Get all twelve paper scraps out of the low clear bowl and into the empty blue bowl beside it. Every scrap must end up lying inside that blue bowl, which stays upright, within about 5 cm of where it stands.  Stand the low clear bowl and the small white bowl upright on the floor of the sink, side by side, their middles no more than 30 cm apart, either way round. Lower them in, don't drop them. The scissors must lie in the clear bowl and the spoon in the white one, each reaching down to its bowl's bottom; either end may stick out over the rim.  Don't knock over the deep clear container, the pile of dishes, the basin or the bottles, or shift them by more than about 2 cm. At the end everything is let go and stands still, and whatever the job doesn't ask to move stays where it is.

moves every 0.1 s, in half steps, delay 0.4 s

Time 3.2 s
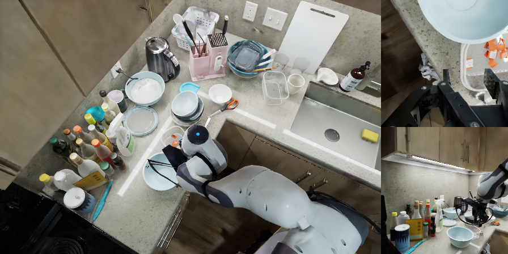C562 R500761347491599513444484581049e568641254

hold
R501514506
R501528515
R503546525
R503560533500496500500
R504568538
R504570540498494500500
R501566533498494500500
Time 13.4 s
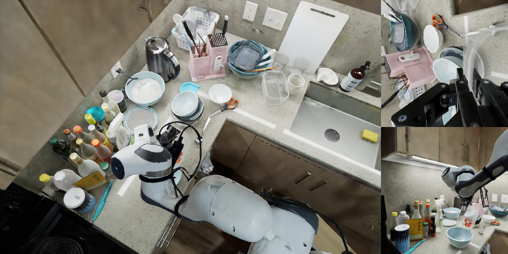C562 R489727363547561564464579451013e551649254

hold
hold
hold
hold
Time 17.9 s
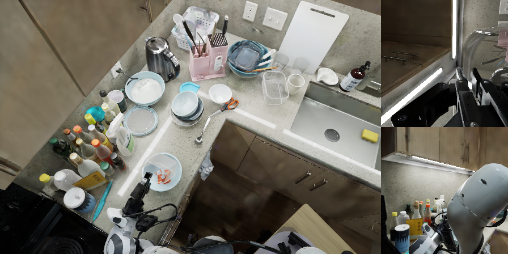C562 R462735322543456579522590538013e515689234

R521464533479500512490
R530450548467500517490
R546434572452500524490
R559422587440500530490
R581424606433508536490
R599432618429514542490
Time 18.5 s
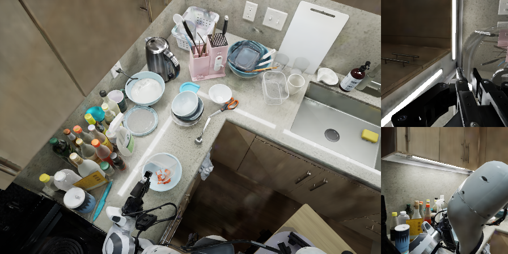C562 R462733323545458579519591537013e517686235

R613454627431524544490
R619476631435530545490
R620496623440534548490
R612506615446536550490
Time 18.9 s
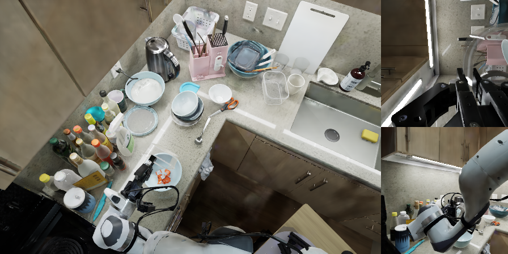C562 R467724335552480583508598519012e524672239

R609516598451538553490
R606520585459540556490
R609528563467542558490
R612532547474544560490
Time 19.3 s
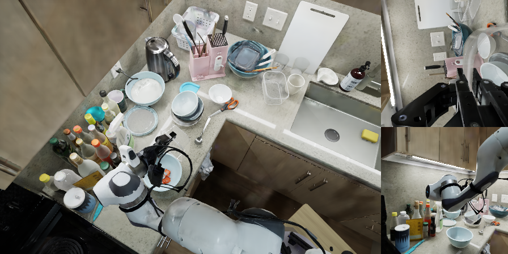C562 R489716357568522570481597487012e538658250

R616536532480546561490
R620536522484550562490
R625536517488552563490
R630538512492554562490
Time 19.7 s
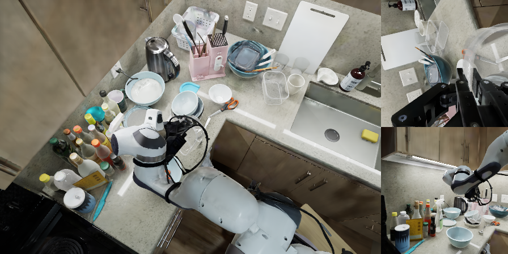C562 R508720370572553545451585478012e546657260

R643542509495556560490
R654542507497558561490
R665544506502558558490
R671542505504558554490
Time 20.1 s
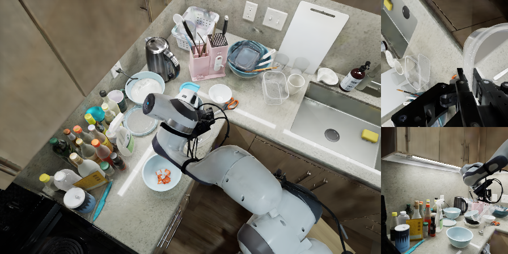C562 R525725375564573523428568487012e554654266

R673540504508558547490
R671538503509556543490
R669536505513552536490
R667534506515548532490
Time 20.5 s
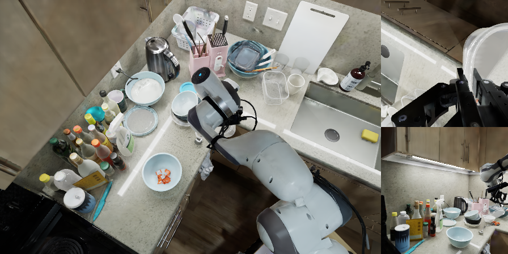C562 R553733379542591501410542513012e568649269

R668532509517546526490
R668530510518544522490
R669528513518542520490
R670528517518540518490
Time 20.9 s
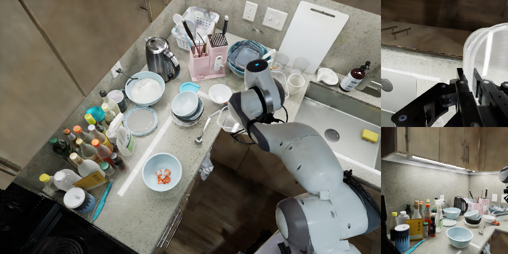C562 R582739382523597493412524540013e580646270

R673530524519538516490
R676534529519538515490
R679538533519540515490
R682536538519540515490
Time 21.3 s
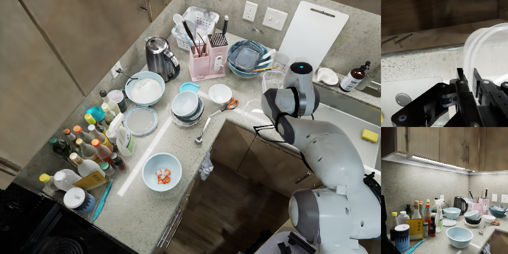C562 R609744384512599495423513562013e588646271

R685536545520540513490
R688536548518540512490
R683550551518538510490
R679562552516536510490
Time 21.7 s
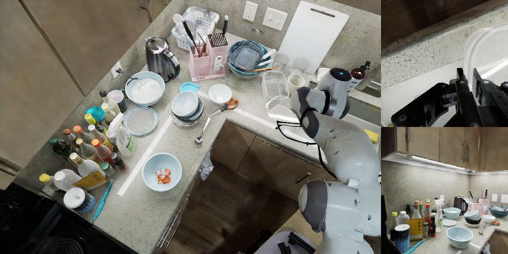C562 R636749385504600501438502579012e596649275

R657582549515532507490
R639596549513528507490
R610612549511522505490
R592622549511520505490
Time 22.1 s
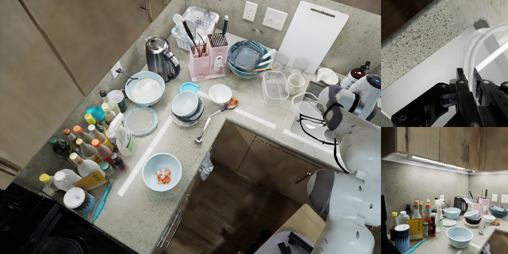C562 R664755388499600507458493590012e606657282

R569630548510516502490
R558634546510514500490
R546626541508512500490
R537616537508512500490
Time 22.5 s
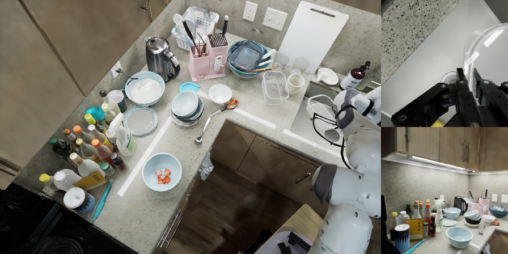C562 R683769391496599511471488595012e617671289

R531596534508510500490
R530578531508508500490
R526552528510508500490
R525534526510508500490
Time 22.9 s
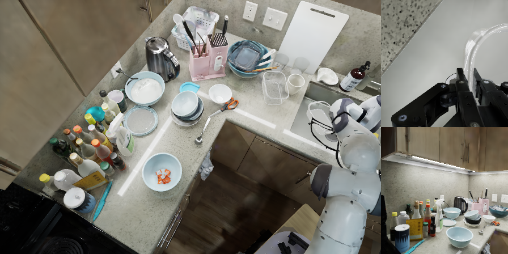C562 R689787393496599512476487596012e623685294

R520516523510506500490
R517504518508506500490
R515496516508506500490
R513494515508506500490
